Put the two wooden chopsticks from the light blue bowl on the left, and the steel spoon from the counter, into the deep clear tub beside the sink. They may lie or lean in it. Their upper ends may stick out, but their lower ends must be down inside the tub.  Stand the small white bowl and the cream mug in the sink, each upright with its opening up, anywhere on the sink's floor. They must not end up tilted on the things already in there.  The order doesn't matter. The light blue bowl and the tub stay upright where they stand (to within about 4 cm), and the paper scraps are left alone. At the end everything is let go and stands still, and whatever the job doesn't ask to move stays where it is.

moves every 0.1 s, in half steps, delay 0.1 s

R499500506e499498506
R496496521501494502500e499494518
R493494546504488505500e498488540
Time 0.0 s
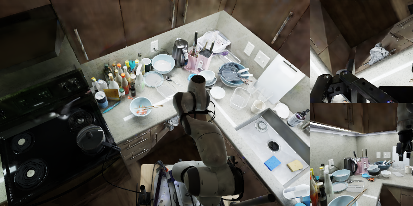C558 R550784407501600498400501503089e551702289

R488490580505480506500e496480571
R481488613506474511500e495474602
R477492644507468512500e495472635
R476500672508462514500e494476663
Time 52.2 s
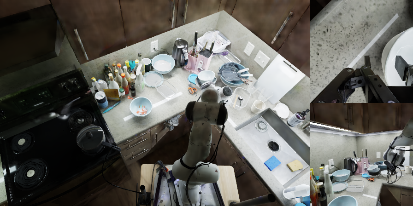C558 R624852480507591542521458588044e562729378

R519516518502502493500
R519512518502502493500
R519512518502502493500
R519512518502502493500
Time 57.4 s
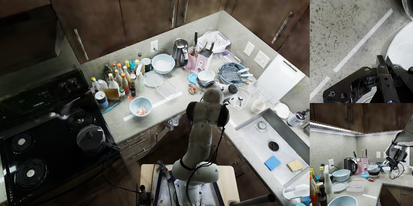C558 R632839479509590543518456588005e562724374

R505422481
R502450486
R498474491
R499488496
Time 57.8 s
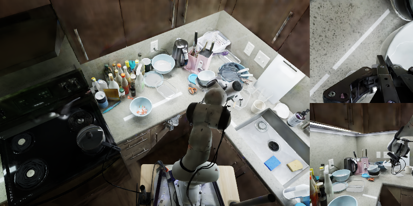C558 R633828477508589544518455588005e561718369

R502490499497506500496
R504486502
R504486502
R502488503
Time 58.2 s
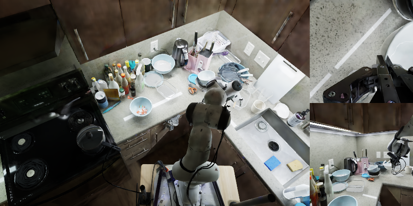C558 R632828476509590543519457588005e560718368

R502490503
R501494502
hold
hold
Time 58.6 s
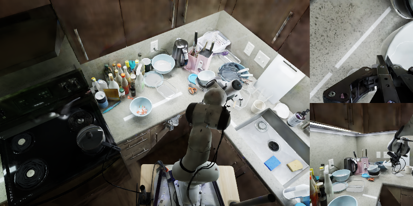C558 R633827476509590542521456588005e560717368

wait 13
R517492479499494498496
R532480460499490498496
R548470438500486500496
R554460423502484499496
R555458415503482500496
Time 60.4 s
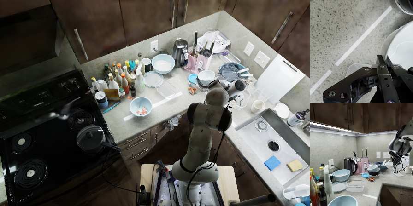C558 R638825472509590542518457589005e562716366

R547460411501482502496
R544466413501482502496
R543472414501482502496
R545480417503480500496
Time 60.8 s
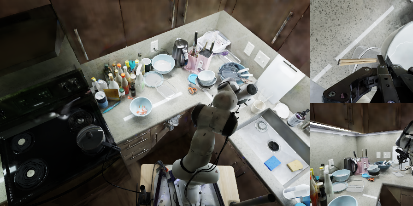C558 R648819461506590543512457590005e566713360

R546486419503480500496
R550492421503480500496
R553496424503482500496
R555502430504482502496
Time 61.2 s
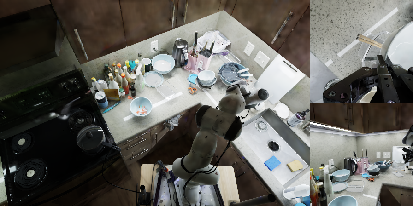C558 R657818450502591542504458591005e570711355

R557508436506482501496
R560512444506482501496
R567518449506482501496
R571528455506482501496
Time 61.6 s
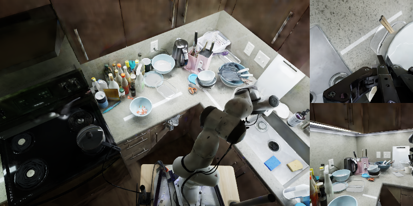C558 R665819438498591542497458591005e574711353

R575538460504482499496
R578546463504484499496
R579548465504484499496
R578550467504484499496
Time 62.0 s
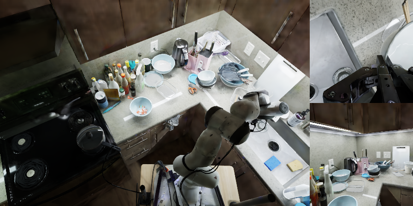C558 R675823429495591541491458590005e580714354

R581548468506484498496
R581550471506484498496
R581550471506484498496
R579554472507484500496
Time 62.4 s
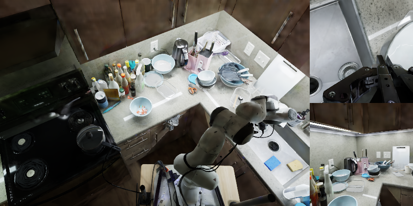C558 R685829421492591541485459590005e588720356

R578558473507484500496
R575564475507484500496
R573568477506484498496
R568574480506486498496
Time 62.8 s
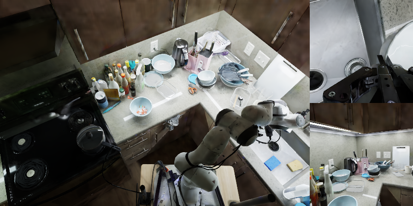C558 R695836414489591540479459588005e597727357

R563578484506488498496
R557584489507488500496
R552588493507490500496
R544592499507492500496
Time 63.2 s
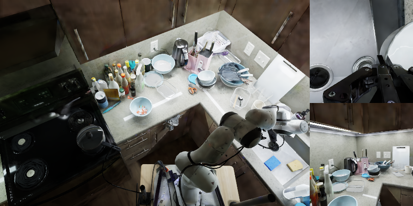C558 R702846409486591539474459587005e604736357

R537596502509492498496
R528598506509494498496
R521600511509496498496
R520600513508498497496
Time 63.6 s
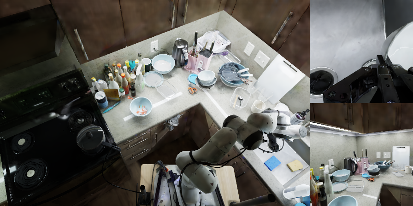C558 R705859407484591539472458586005e610745358

R521600514506500495496
R521600514505500494496
R520600513505500494496
R521574511508500494496
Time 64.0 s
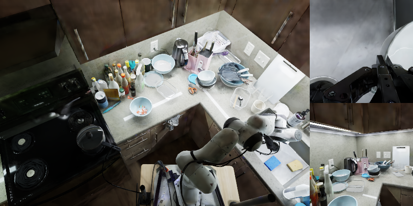C558 R705873407483591538471458586005e614753359

R521568511508500494496
R522562509508502494496
R522554509507502492496
R519552508507502492496
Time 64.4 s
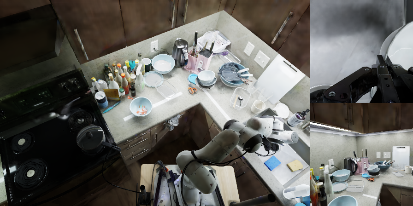C558 R705882407482591539471458586005e616760359

R517548509507502492496
R517544509508502494496
R517536509506502495496
R518532507506502495496
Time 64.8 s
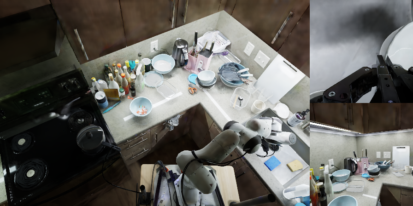C558 R705887407483591539471458586005e617764359

R518530507506502495496
R515532506506502495496
R515532506506502495496
R513532507506502495496
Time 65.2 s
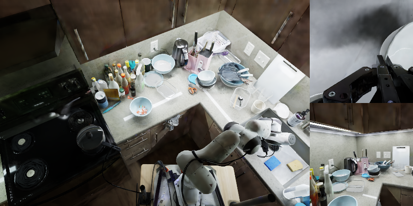C558 R706890407483591539471458586005e618766359

R513526507508502494496
R513520507508502494496
R515516506507502492496
R515512506505502494496
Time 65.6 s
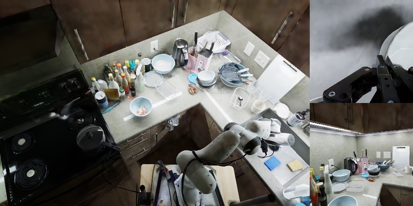C558 R706892407483590539471458586005e618768359

R515512506505502494496
R512512506506502495496
R511514504505502496496
R507512502
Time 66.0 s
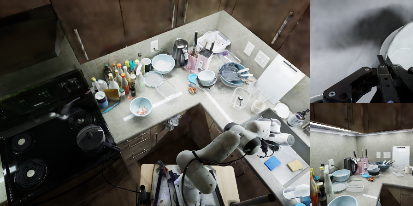C558 R707892408484590540471457585005e618769359

R506506501
R503504500
hold
hold
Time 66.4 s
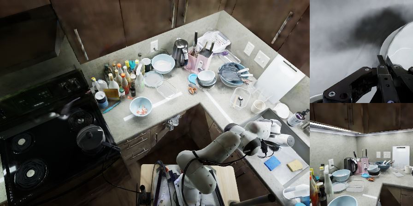C558 R708893408485590542471456585005e619770358

R497504500
R496504498
R496504498500500500540
R496504498500500500540
R496502498500500500537
